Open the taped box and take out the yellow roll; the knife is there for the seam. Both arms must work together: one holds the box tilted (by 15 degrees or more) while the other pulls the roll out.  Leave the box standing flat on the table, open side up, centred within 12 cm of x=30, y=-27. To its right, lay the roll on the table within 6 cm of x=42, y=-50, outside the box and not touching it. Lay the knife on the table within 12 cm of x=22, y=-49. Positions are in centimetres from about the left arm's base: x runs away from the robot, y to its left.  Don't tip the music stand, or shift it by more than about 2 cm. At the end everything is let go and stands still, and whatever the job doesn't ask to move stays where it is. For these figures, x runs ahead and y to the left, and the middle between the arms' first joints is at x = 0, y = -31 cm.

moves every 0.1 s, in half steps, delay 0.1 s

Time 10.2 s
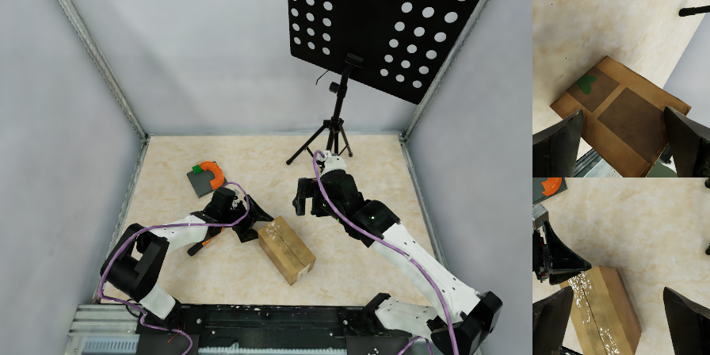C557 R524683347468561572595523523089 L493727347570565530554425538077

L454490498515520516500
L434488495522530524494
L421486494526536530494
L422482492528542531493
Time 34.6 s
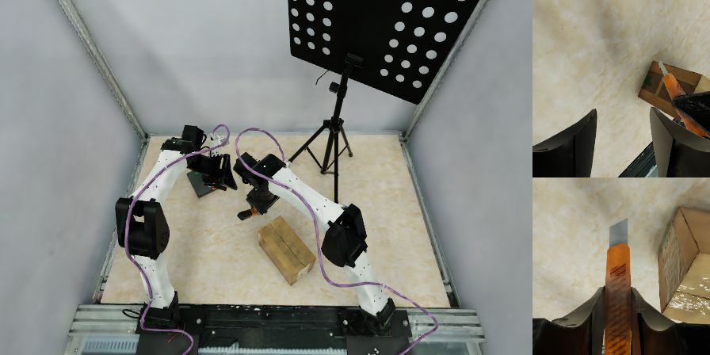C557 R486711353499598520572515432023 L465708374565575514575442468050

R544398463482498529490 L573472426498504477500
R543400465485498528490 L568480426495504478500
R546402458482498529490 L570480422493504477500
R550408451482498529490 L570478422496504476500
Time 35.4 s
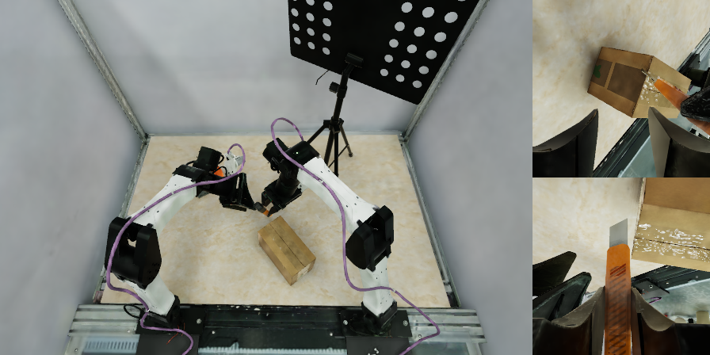C557 R494697345475597496564514425023 L482706354575566509566430472047

R559428431485498533490 L565478423493504477494
R561430427486498535490 L565480423493504477494
R558438430486498533490 L558482428493502477500
R554442433487500536490 L546492444496502480500
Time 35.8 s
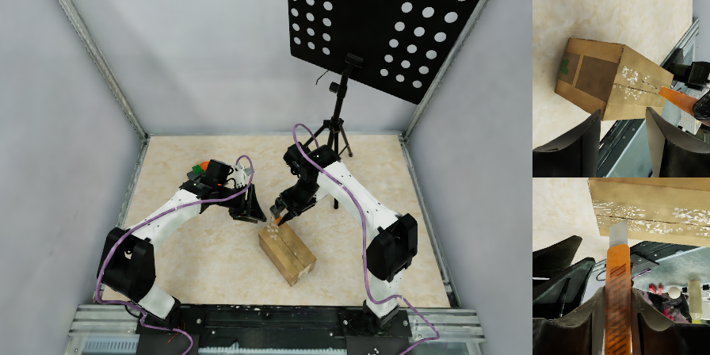C557 R502693335463592483561510421023 L491706343579561506560424475041

R548446436489498537490 L531498462499502484500
R544456439488498534490 L524502474500502487500
R530470455491498533490 L516508476501504489500
R518482471494498531490 L512508479502506492500
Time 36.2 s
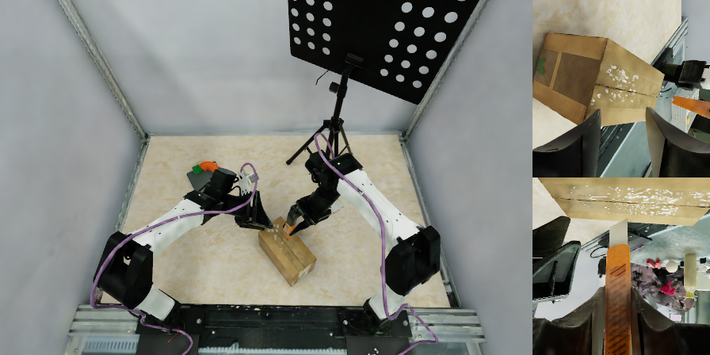C557 R510690327451584475557508418023 L495707339582557506557421477041

R509492480496496527490 L508508479503506493500
R506492487501496525490 L508510479503506495500
R504488491505498522490 L506514478500506496500
R506484492505498518490 L504510478500506496500
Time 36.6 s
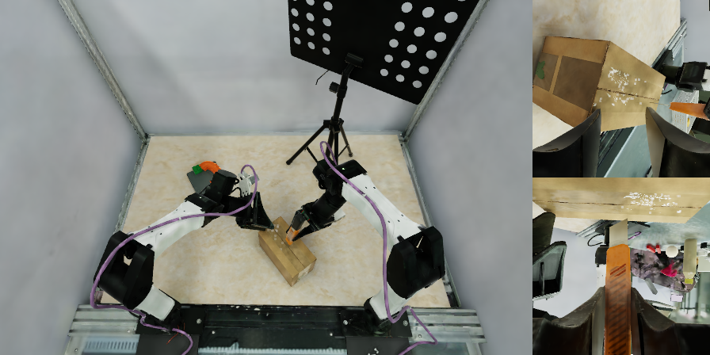C557 R511694324444577469556507418023 L496708340583556507556420477041

R505476494507498514490 L504514478499506497500
R506470496509498513490 L502520477498506499500
R507472494508498511490 L500524476497506501500
R508472493509498509490 L500524476497506501500
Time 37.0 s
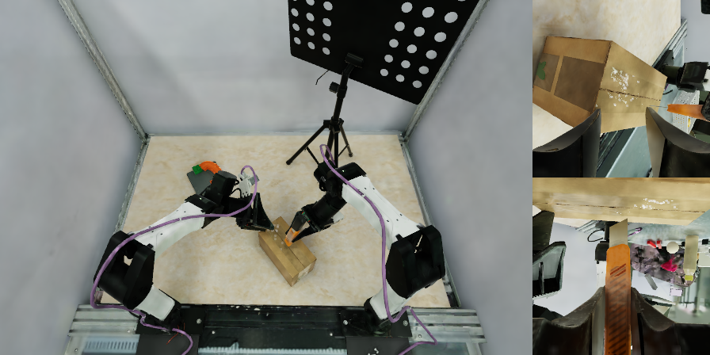C557 R511695324442575468556508418023 L496709339583556507556420477041

R508474493507498508490 L502520477497506501500
R508476493508498506490 L501520478497506501500
R505480494506500505490 L501520478497506501500
R503488495 L501520478497506501500
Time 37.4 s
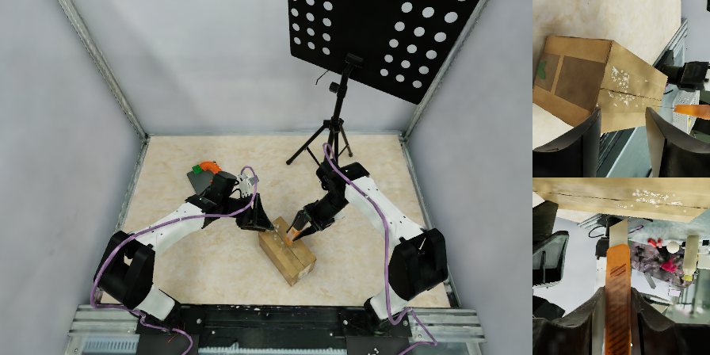C557 R512692324439574470556513418023 L496709339583556507556420477041

R502496496 L501520478497504501500
R501504498 L501520478496504503500
R501504498 L499520479496504505500
R501504498 L496520480495502506500
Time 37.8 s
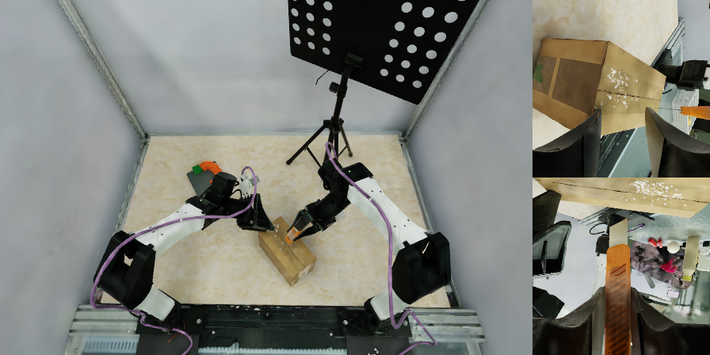C557 R512691324438573472556516419023 L497709339584554507553419475040

L492520483493502506500
L492520483492500507500
L492518485492500507500
L492520485492500507500
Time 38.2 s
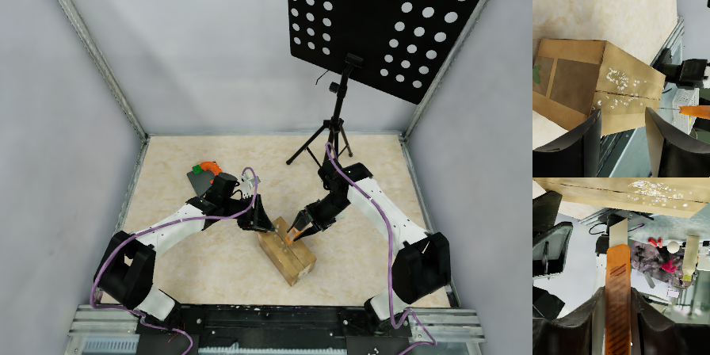C557 R512691324438573471556515418023 L497709339584553506553419474040

L492520485492500507500
L492520485492500507500
L492518485492500507500
L492520485492500507500
L492520485492500507500
L492520485492500507500
L492520485492500507500
L492520485492500507500
L492520485492500507500
L492520485492500507500
R501514503499498502490 L492520485492500507500
R503526504500496504490 L492520485492500507500
R502532505 L492520485492500507500
R498530508504496506490 L492520485492500507500
R495522511508496506490 L492518485492500507500
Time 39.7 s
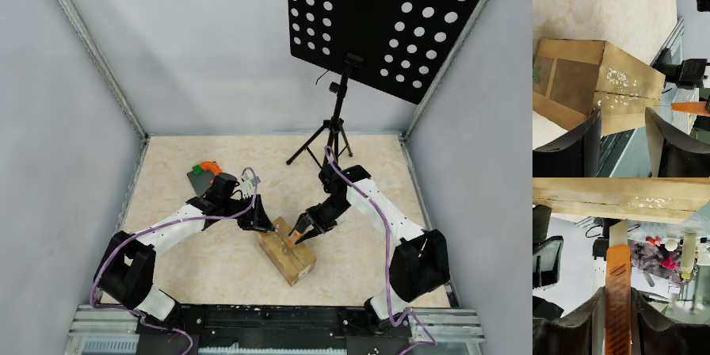C557 R513695323440573468556510418023 L497709339585553506553419474040

R493520510510496507490 L492518485492500507500
R498522513511496501490 L492520485492500507500
R505528513512496494490 L492520485492500507500
R510536525517496488490 L492520485492500507500
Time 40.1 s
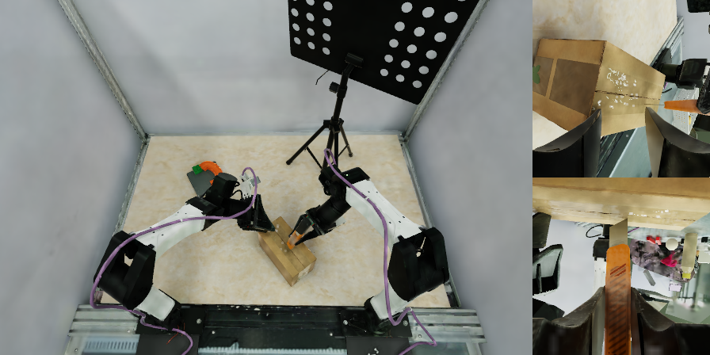C557 R513696323438571467556510417023 L497709338585553506553419474040

R513542533520496485490 L492518485492500507500
R514542535520496485490 L492520485492500507500
R513542544525496485490 L492520485492500507500
R511542547527494486490 L492520485492500507500
R512542550527494486490 L492520485492500507500
R510542553527494484490 L492518485492500507500
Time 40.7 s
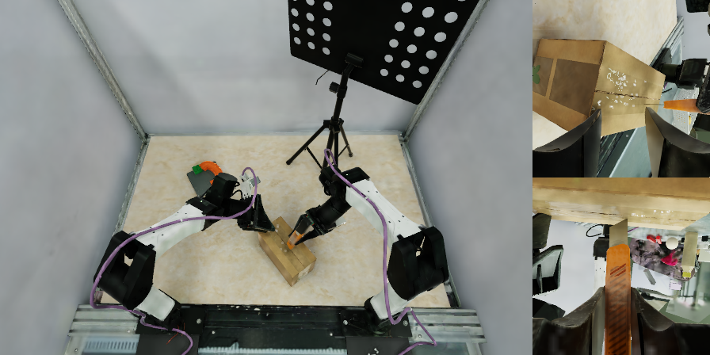C557 R513697323438571467555510417023 L497710338585553506552419474040

R511540556529494485490 L492520485492500507500
R512540559531496486490 L492520485492500507500
R513540561531496486490 L492520485492500507500
R514540564534496485490 L492520485492500507500
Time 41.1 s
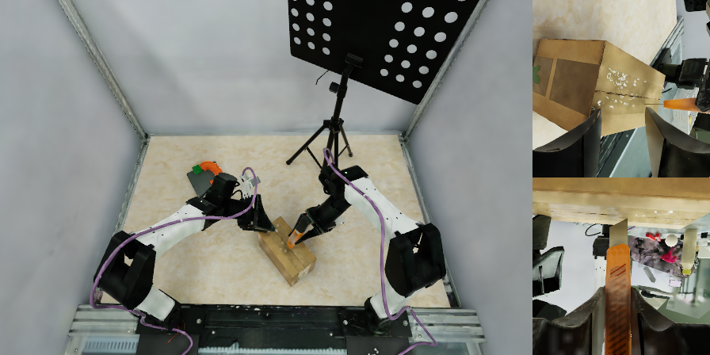C557 R513697324438570465556508417023 L497709338585553506552419474040

R512540568534496485490 L492518485492500507500
R513540566535494486490 L492518485492500507500
R514542564536496484490 L492520485492500507500
R514540560536496484490 L492520485492500507500
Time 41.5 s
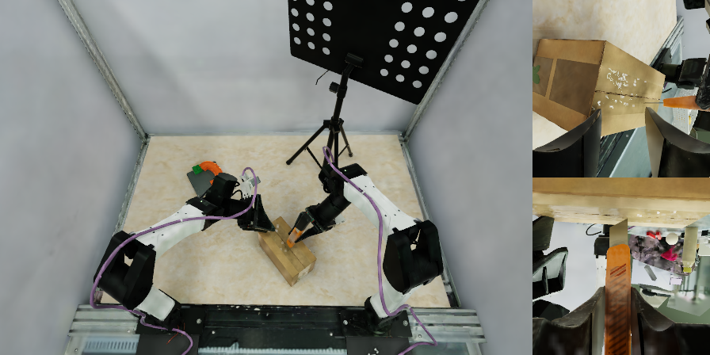C557 R513697325438569464556507417023 L497709338585553506552419474040

R513540557538496485490 L492520485492500507500
R513540557538496485490 L492518485492500507500
R513540557538496485490 L492520485491500509500
R513540557538496485490 L492520485491500509500
R513540557536496484490 L492520485491500509500
R513538557538498485490 L492518485492500507500
R513534557539500483490 L492518485492500507500
R512532559542500482490 L492520485491500509500
R509530560543500483490 L492518485492500507500
R509526560543500483490 L492518485492500507500
R508524562546500482490 L492520485491500509500
R506522562548500483490 L492520485491500509500
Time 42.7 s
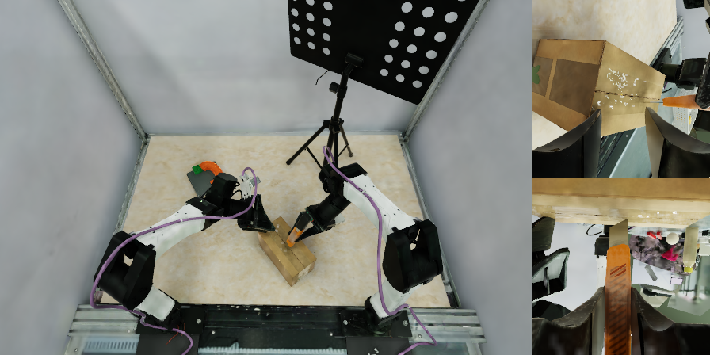C557 R513697325438570464555506417023 L497709338585553506552419474040

R506520562549500481490 L492518485492500507500
R505518564551500482490 L492518485492500507500
R503516563550500484490 L492520485491500509500
R504516562548500483490 L492520485491500509500
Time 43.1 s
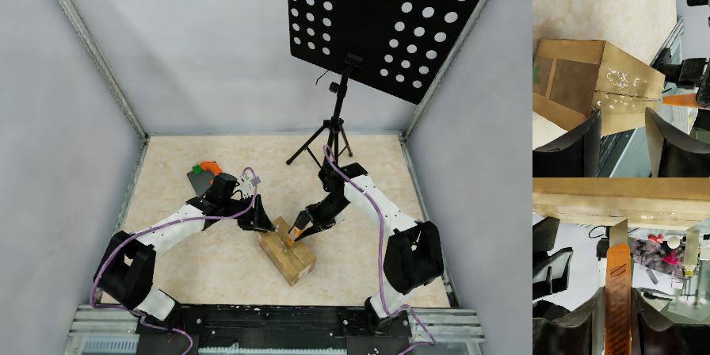C557 R513697326439571466555508417023 L497709338585553506552419474040

R504518562548500483490 L492520485491500509500
R505518560546500482490 L492518485492500507500
R506520558543500483490 L492518485492500507500
R508524557540500481490 L492520485491500509500
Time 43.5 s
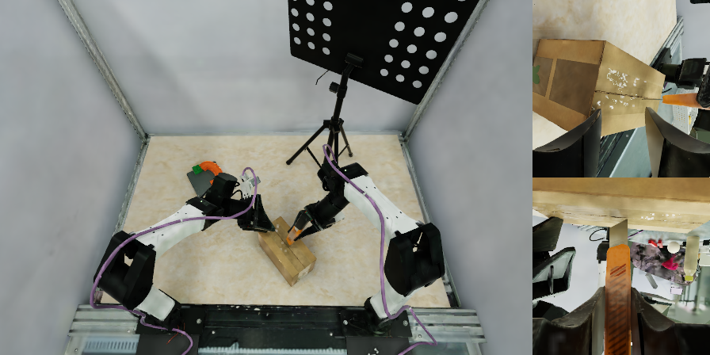C557 R513696326440573468555510417023 L497709338585553506552419474040

R512530554539500479490 L492520485491500509500
R515534552538498476490 L492518485492500507500
R516536550536498475490 L492520485491500509500
R518536551536498475490 L492518485492500507500
R518536551536498475490 L492518485492500507500
R518536551536498475490 L492520485491500509500
R516536550536498475490 L492520485491500509500
R516536550536498475490 L492520485491500509500
R518536551536498475490 L492518485492500507500
R518536551536498475490 L492518485492500507500
R518536551536498475490 L492520485491500509500
R514532555535498481490 L492520485491500509500
R509528560535498488490 L492520485491500509500
R508524562536498488490 L492520485492500507500
R506520562537498491490 L492520485491500509500
R504520562537498491490 L492520485491500509500
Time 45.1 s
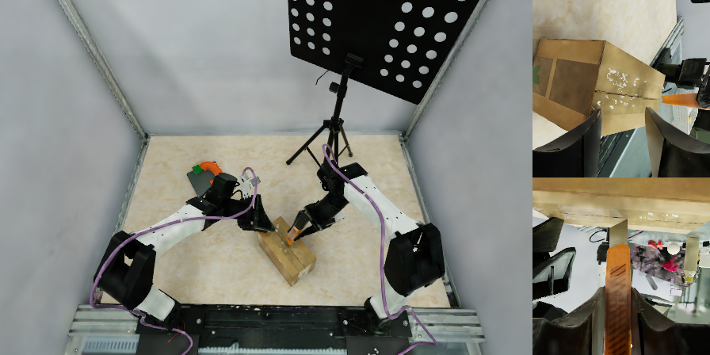C557 R512696326440574469555510417023 L497709338585553506552419474040

R504522562537498491490 L492520485492500507500
R505522560536498490490 L492518485492500507500
R505522560537498491490 L492518485491500509500
R506522562537498491490 L492520485491500509500
R506522562537498491490 L492520485491500509500
R508524562536498488490 L492520485491500509500
R508528562537498487490 L492520485491500509500
R512532559534498485490 L492518485491500509500
R514536555533498482490 L492518485492500507500
R516542554532498480490 L492520485491500509500
R516540554532498480490 L492520485491500509500
R516540554532498480490 L492518485491500509500
R516540554532498480490 L492518485492500507500
R516540554532498480490 L492518485491500509500
R516540554532498480490 L492520485491500509500
R516540554532498480490 L492520485491500509500
R516540554532498480490 L492520485491500509500
R516540554532498480490 L492518485491500509500
R525548536528498473490 L492520485491500509500
R533556520524498467490 L492520485491500509500
R533564520529498456490 L492518485491500509500
R535572519534498447490 L492518485491500509500
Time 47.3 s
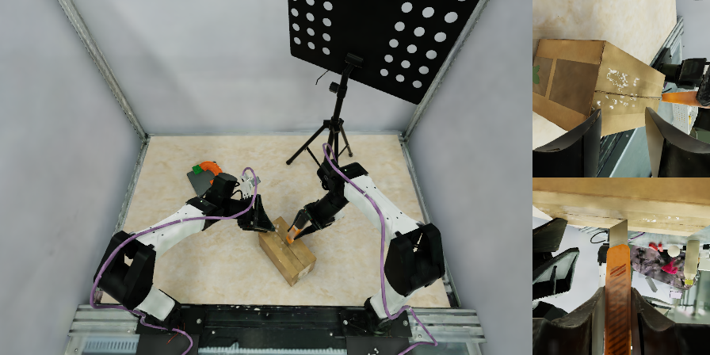C557 R512697327440575471555512418023 L497709338585553506552419474040

R535578519536498437490 L492518485492500507500
R539584516535498430490 L492520485491500509500
R542592518532500429490 L492518485491500509500
R547598518526500426490 L492520485491500509500
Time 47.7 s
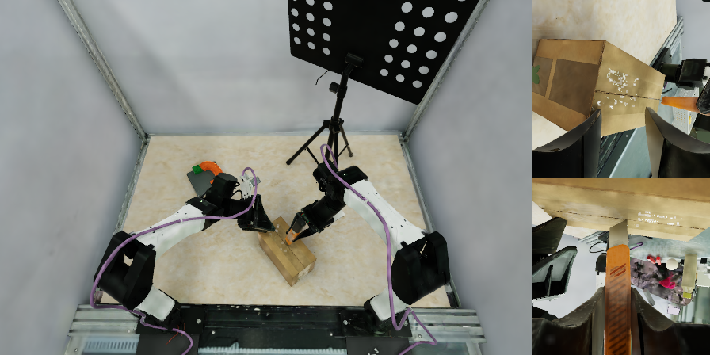C557 R511696325446581477557515419023 L497709338585553506552419474040

R553610519521500424490 L492518485492500507500
R559620517516500424490 L491518487492500507500
R564620519515500427490 L492518485492500507500
R571624523512500428490 L491518487492500507500
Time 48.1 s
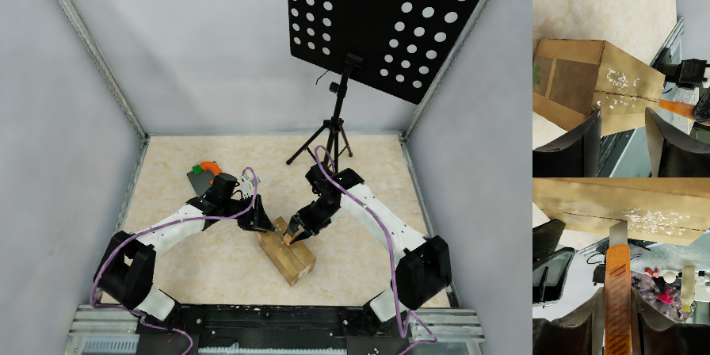C557 R509697324452586481558515420023 L497710338585553506552419474040

R577628523512500428490 L492518485492500507500
R577624523511500430490 L491518487492500507500
R577622523511500430490 L491518487494500508500
R581624525512500428490 L491518487492500507500
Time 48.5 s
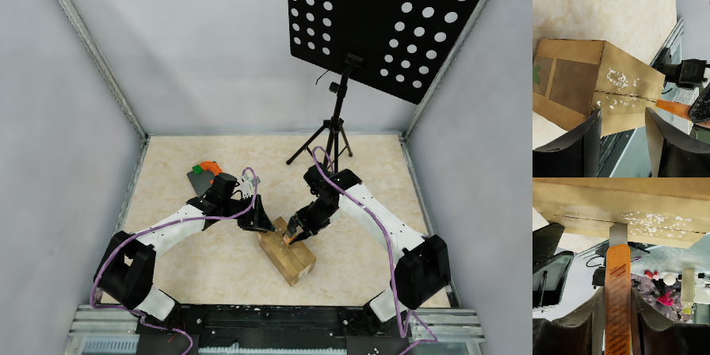C557 R509698324453586481558514420023 L497710338585553506552419474040

R581624525512500428490 L491518487492500507500
R582622523512500428490 L491518487494500508500
R581620525514500429490 L491518487494500508500
R581620525514500429490 L491518487492500507500
R581620525514498429490 L491518487492500507500
R581620525514498429490 L491518487494500508500
R581620525514498429490 L491518487494500508500
R582620523514498429490 L491518487494500508500
R581620525514498429490 L491518487492500507500
R581620525514500429490 L491518487492500507500
R581620525514500429490 L491518487494500508500
R582620523514500429490 L491518487494500508500
R581620525514498429490 L491518487494500508500
R500500500500500500490 L491518487494500508500
L491518487494500508500
R503504499 L491518487494500508500
R504508502 L491518487494500508500
R504508502 L491518487492500507500
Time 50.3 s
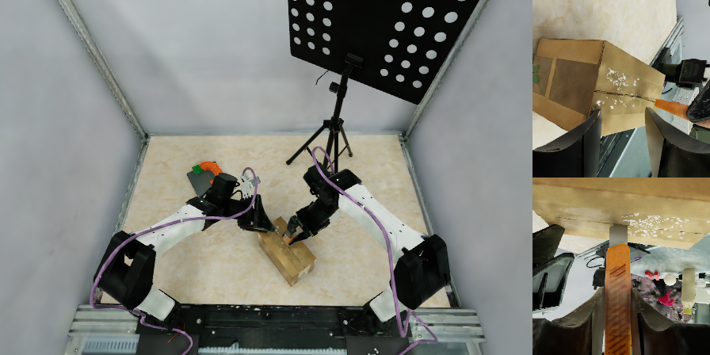C557 R509698324453586481558514420023 L497710338585553506552419474040

R504508502 L491518487492500507500
R508520493512498484490 L491518487494500508500
R514532484524496474490 L491518487494500508500
R511528481527494475490 L491518487494500508500
R510526483526496477490 L491518487492500507500
R507524481527498475490 L491518487492500507500
R501522478533498473490 L491518487492500507500
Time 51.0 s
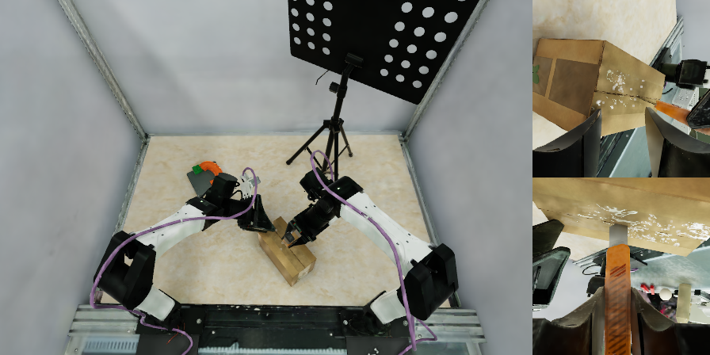C557 R508698322457590491561521424023 L497710338585553506552419474040

R496522476541496469490 L491518487494500508500
R493522477544496468490 L491518487494500508500
R494522480544496468490 L491518487494500508500
R496520485544498468490 L491518487494500508500
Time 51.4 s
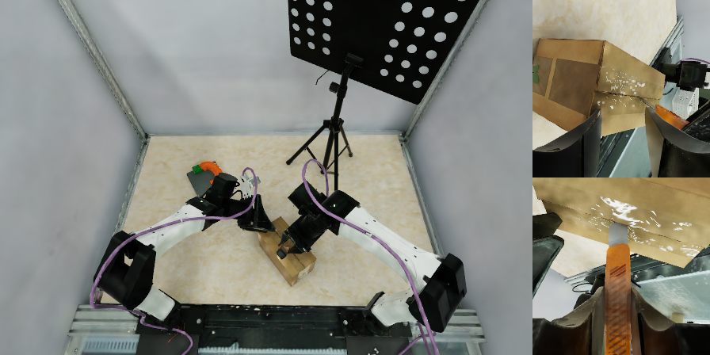C557 R506700317468594509567529432024 L497710338585553506552419474040

R501520489544500468490 L491518487492500507500
R503520493544500468490 L491518487492500507500
R509520495544500468490 L491518487494500508500
R507520499544500468490 L491518487494500508500
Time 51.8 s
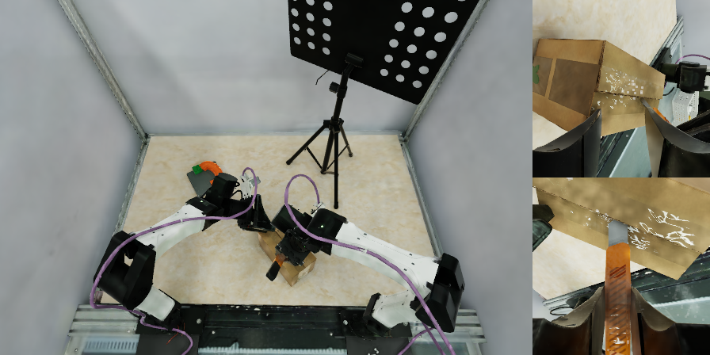C557 R504703313482595526575530441023 L497709338585553506552419474040

R507522503543500465490 L491518487494500508500
R506524510544500463490 L491518487492500507500
R508508515537502469490 L491520487492500507500
R511492519530504479490 L491518487492500507500
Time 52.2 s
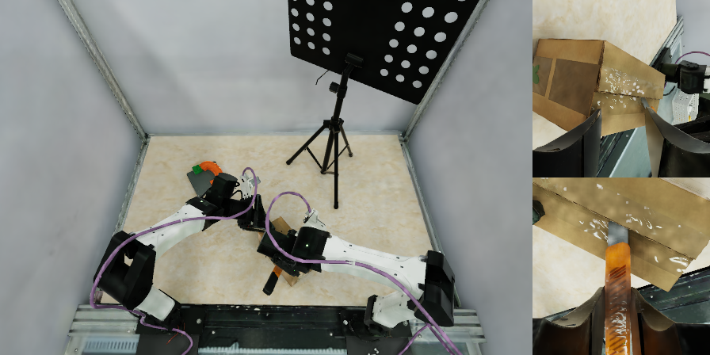C557 R504708310496591542582527450023 L497709338585553506552419474040

R512468521521506488490 L491518487492500507500
R509448524517504497490 L491518487492500507500
R506436529517504501490 L491518487494500508500
R509432533516502503490 L491518487494500508500
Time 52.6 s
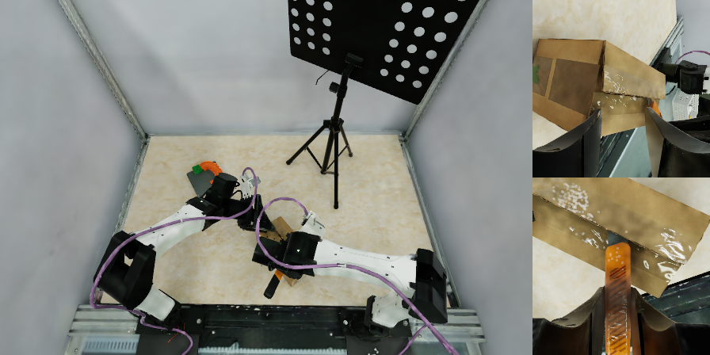C557 R506708310504589546584522451023 L497709338585553506552419474040

R517436539514502509490 L491518487492500507500
R523436544508502515490 L491518487492500507500
R531436548501502525490 L491518487492500507500
R533434547495500533490 L491518487494500508500
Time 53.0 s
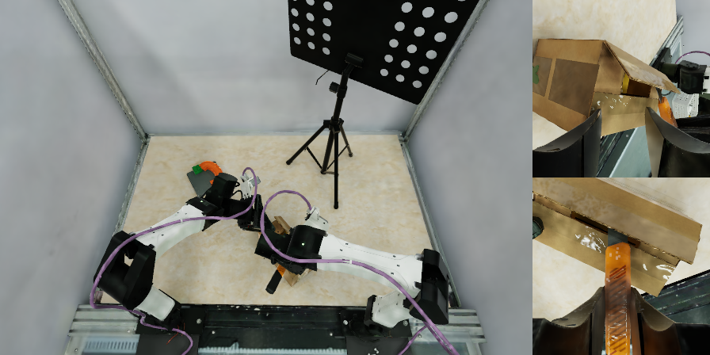C557 R508704313504590544583522448023 L497709338585553506552419474040

R540448547498496528490 L491518487494500508500
R540468546504492520490 L490518489494498508500
R530496539506490510490 L490518489494498508500
R521508534510490507490 L490518489494498508500
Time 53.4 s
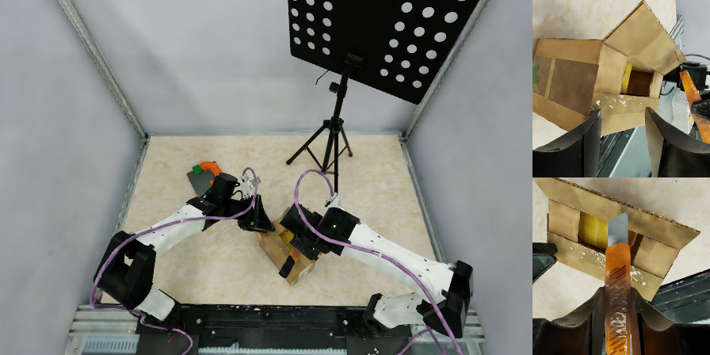C557 R517699319496592539578527443023 L497709338585553506552419474040

R509506533512490508490 L490518489492498507500
R509492528518490504490 L490518489492500507500
R508478526522490501490 L490518489492500507500
R509470524525492499490 L490518489492500507500
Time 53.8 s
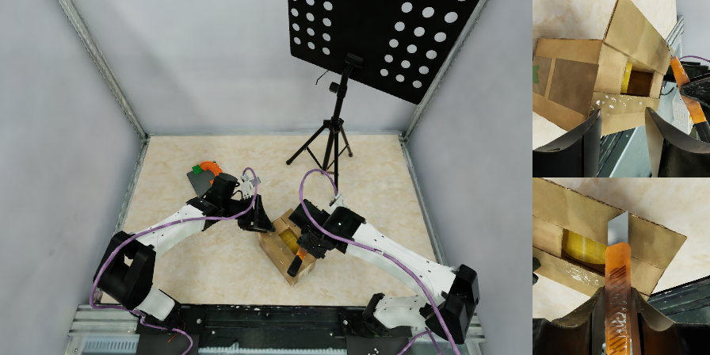C557 R522704320497593537580525445023 L497709338585553506552419473040

R510470525526494497490 L490518489492498507500
R515472525528496493490 L490518489492500507500
R518474524526496492490 L490518489492500507500
R518474522526496492490 L490518489492500507500
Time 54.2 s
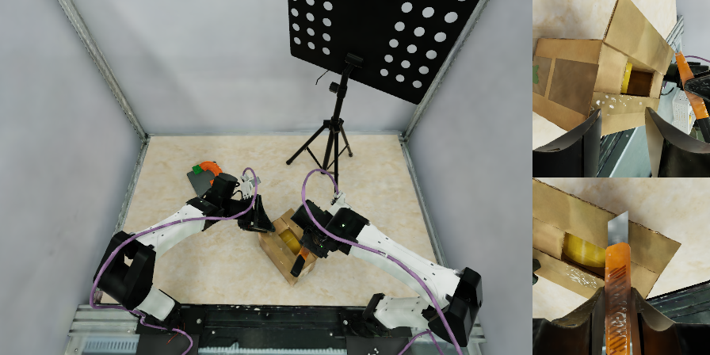C557 R523703321498591541582525448023 L497709338585553506552419473040

R515476520523498493490 L490518489492500507500
R509476518520498496490 L490518489492500507500
R506478516517498497490 L490518489492500507500
R506478516516498499490 L490518489492500507500
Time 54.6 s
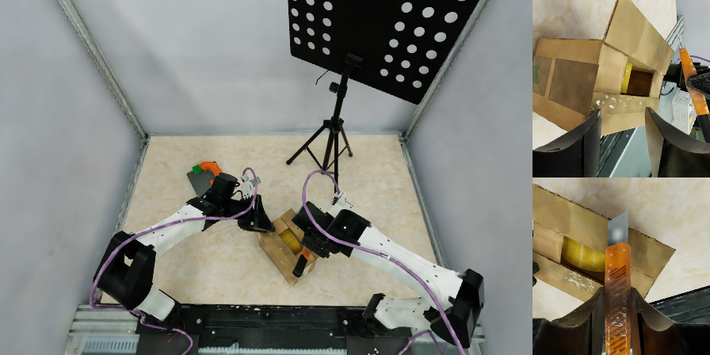C557 R525702322500590544583525450023 L497709338585553506552419473040

R506478516516498499490 L490518489492500507500
R503478517516498499490 L490518489492500507500
R502480514513498500490 L490518489492500507500
R498484513511500501490 L490518489492500507500
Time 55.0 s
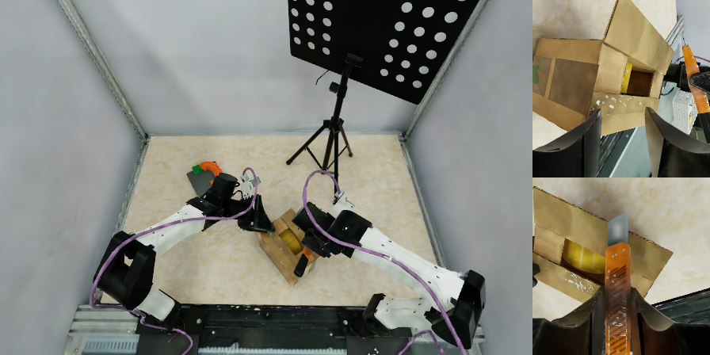C557 R526701322501589546583525451023 L497709338585553506552419473040

R497488512508500502490 L490518489492500507500
R494492508505500503490 L490518489492500507500
R492492507 L490518489492500507500
R491494505 L490518489492500507500
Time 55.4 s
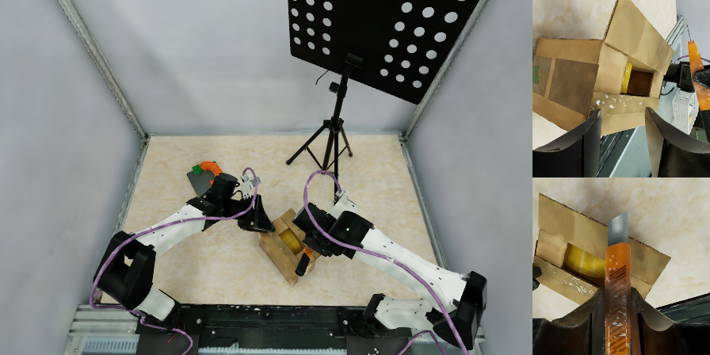C557 R526701323502587549584525452023 L497709338585553506552419473040

R492494503 L490518489492500507500
R495494502 L490518489492500507500
R495496502 L490518489492500507500
R497496501 L490518489492500507500
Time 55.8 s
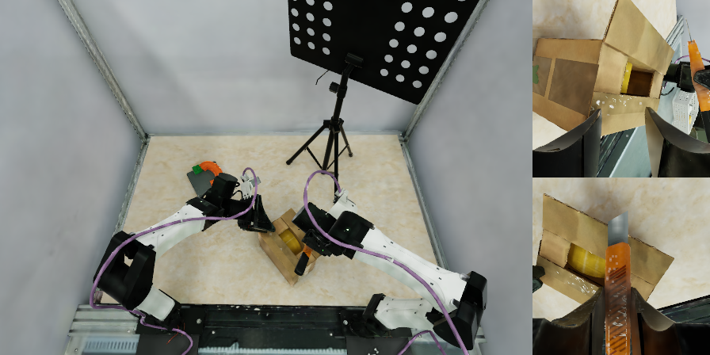C557 R526700323501587550584526452023 L497709338585553506552419473040

R497496501 L490518489492500507500
R497496501 L490518489492500507500
R497496501 L490518489492498507500
L490518489492500507500
L490518489492500507500
L490518489492500507500
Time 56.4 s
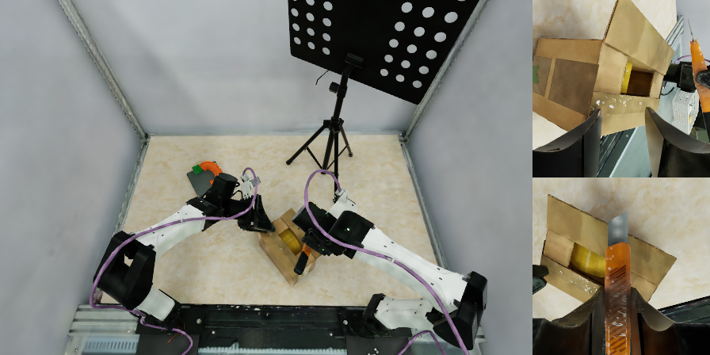C557 R525700324501586551584527452023 L497709338585553506552419473040

L490518489492500507500
R525498499507494490490 L490518489492500507500
R551494500515486478490 L490518489492500507500
R580498500522480468490 L490518489492498507500
R602510500524478458490 L490518489492500507500
R589524500516484461490 L490518489492500507500
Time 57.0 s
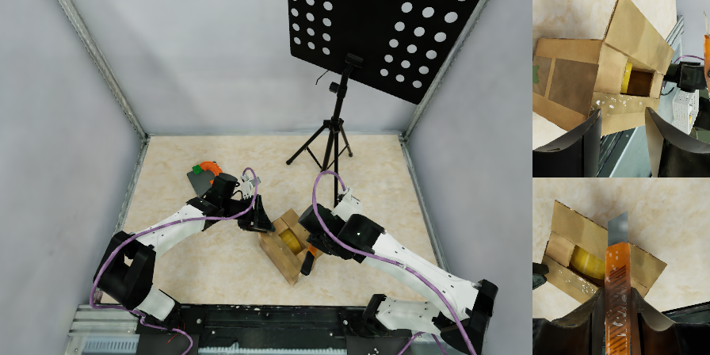C557 R530697323500582557587527460023 L497709338585553506552419473040

R586532505515486463490 L490518489492500507500
R588538511515486463490 L490518489492498507500
R599546507515486463490 L490518489492500507500
R599548507517484464490 L490518489492500507500
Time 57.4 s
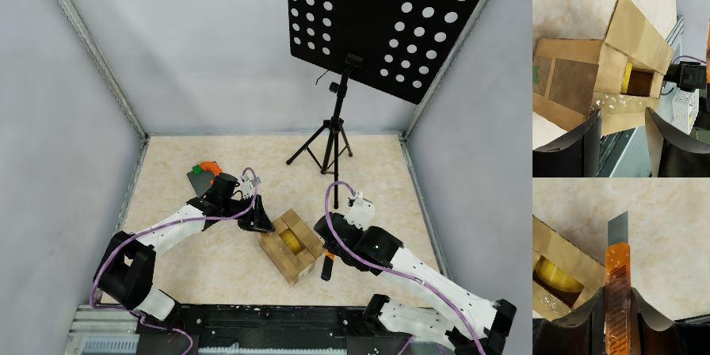C557 R543700323507577564593518469023 L497709338585553506552419473040

R592552511517484464490 L490518489492500507500
R579556511514484467490 L490518489492500507500
R560570513510486469490 L490518489492500507500
R542584513508486475490 L490518489492500507500
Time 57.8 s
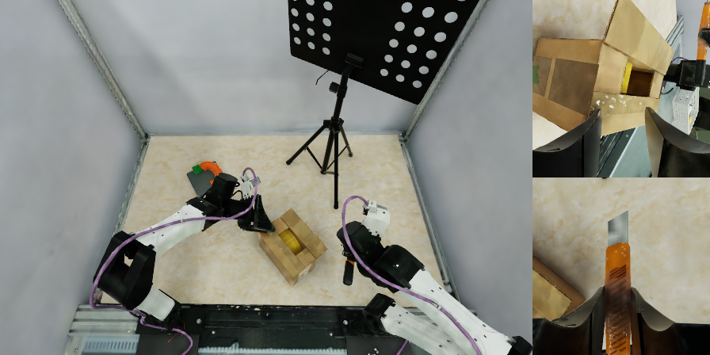C557 R557706323512570571596509475023 L497709338585553506552419473040

R524578511505488480490 L490518489492500507500
R513584510502490486490 L490518489492500507500
R501584512504492491490 L490518489492500507500
R499586511503496493490 L490518489492500507500
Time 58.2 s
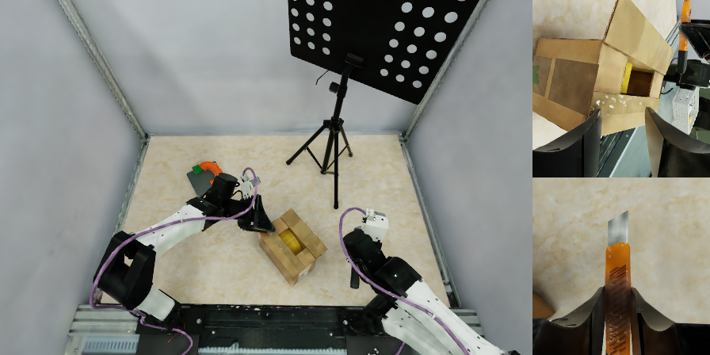C557 R561717323514567573598501480023 L497709338585553506552419473040

R501592507503498495490 L490518489492500507500
R499590511506498496490 L490518489492498507500
R502584510506500496490 L490518489492500507500
R503578508504500495490 L490518489492500507500
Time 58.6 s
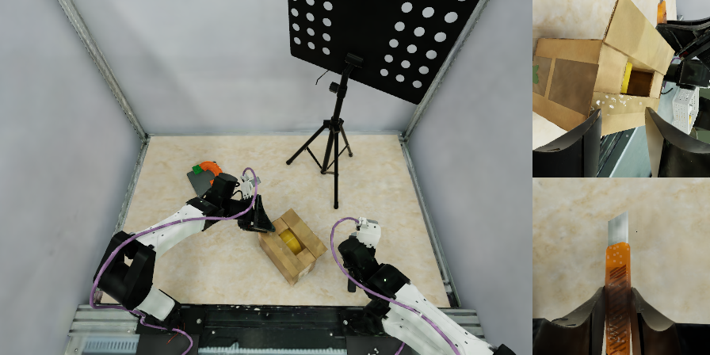C557 R562730323514567573598499482023 L497709338585553506552419473040

R503568512506500496490 L490518489492500507500
R504562511506502496490 L490518489492500507500
R506558507 L490518489492500507500
R506536507 L490518489492500507500
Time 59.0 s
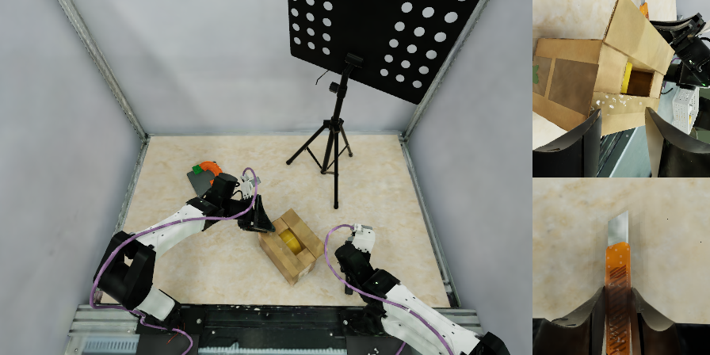C557 R561740323514566574599498483023 L497709338585553506552419473040

R508522506505504498490 L490518489492500507500
R509514504504504500522 L490518489492500507500
R512518497502502496522 L490518489492500507500
R514522493498502495521 L490518489492500507500
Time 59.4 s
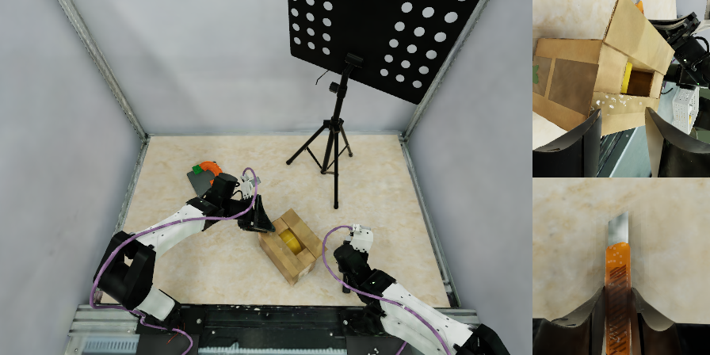C557 R560741325513564576599500483033 L497709338585553506552419473040

R516524490496502494500 L490518489492500507500
R516520490496502494500 L490518489492500507500
R512512494 L490518489492500507500
R505506498 L490518489492500507500
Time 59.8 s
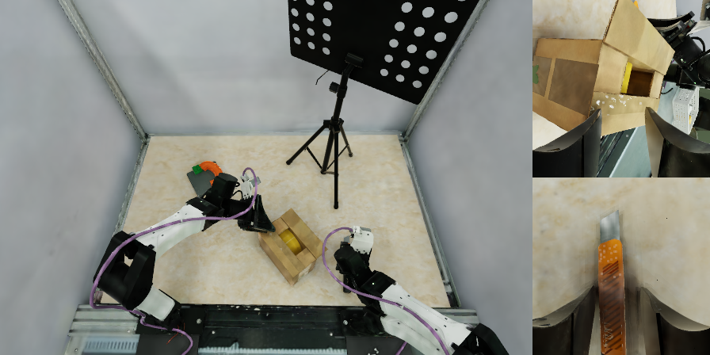C557 R561743324514564575598498483044 L497709338585553506552419473040

R504464497496498500516 L490518489492500507500
R502426496493494501516 L490518489492500507500
R497390496488490503511 L490518489492500507500
R489372495484484506500 L492518489492500507500
